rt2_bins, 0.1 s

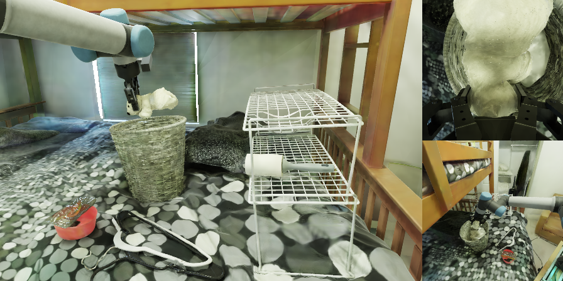R 631 479 337, 26 25 -93, -50 -79 -36, 52. Camera 232 -476 511, 58 76 -30, 79 -61 -1

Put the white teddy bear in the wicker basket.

0 128 130 111 123 133 128 218
